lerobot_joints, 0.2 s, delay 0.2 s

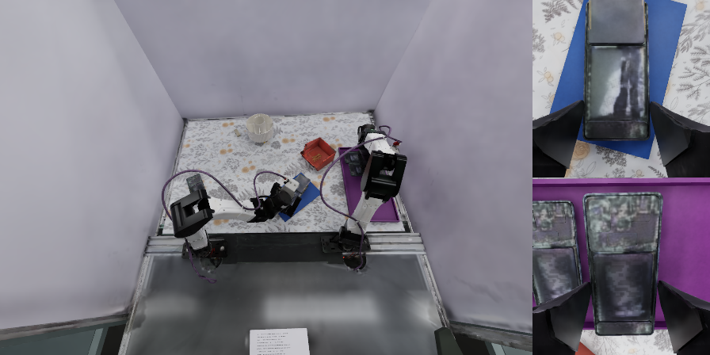R joints -16 109 79 -53 30 74, 339 -461 64, -3 -52 -86, -100 4 1, 76. L joints -71 98 49 8 -25 -20, 195 -71 56, 63 -50 -60, -63 -78 -1, 76. Camera -179 -20 952, 49 4 -87, -3 -100 -6
{"right_j1.pos": -16.4, "right_j2.pos": 109.4, "right_j3.pos": 79.2, "right_j4.pos": -52.7, "right_j5.pos": 30.2, "right_j6.pos": 74.1, "right_grip.pos": 82, "left_j1.pos": -71.5, "left_j2.pos": 98.2, "left_j3.pos": 49.1, "left_j4.pos": 7.8, "left_j5.pos": -25.3, "left_j6.pos": -19.8, "left_grip.pos": 82}

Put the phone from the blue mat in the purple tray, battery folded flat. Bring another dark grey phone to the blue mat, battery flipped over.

{"right_j1.pos": -16.4, "right_j2.pos": 109.6, "right_j3.pos": 77.8, "right_j4.pos": -50.9, "right_j5.pos": 30.3, "right_j6.pos": 74.0, "right_grip.pos": 62, "left_j1.pos": -71.4, "left_j2.pos": 99.2, "left_j3.pos": 48.3, "left_j4.pos": 9.3, "left_j5.pos": -25.2, "left_j6.pos": -20.1, "left_grip.pos": 62}
